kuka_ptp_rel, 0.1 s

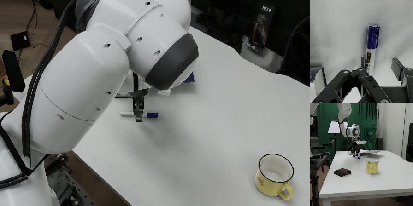R joints -23 43 41 -126 -57 148 -72, 477 207 26, 1 -1 -100, -71 -70 0, 45. Camera -60 -417 938, 48 49 -72, 71 -70 0

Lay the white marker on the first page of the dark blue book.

PTP_REL {A1 0.01, A2 -0.07, A3 -0.01, A4 -0.04, A5 0.04, A6 0.01, A7 0.00}
